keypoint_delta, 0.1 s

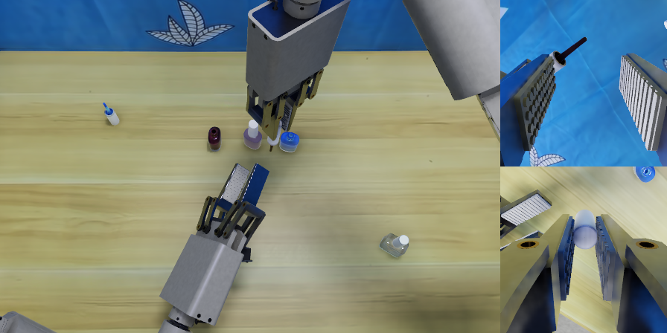R 44 549 249, -4 99 -16, 78 13 61, 13. L 7 617 199, 41 -5 91, -53 80 28, 40. Camera 777, 2 95 33, 100 -2 0

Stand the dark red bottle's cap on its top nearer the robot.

R500500500510502508489498492 L499494509499469504532503478
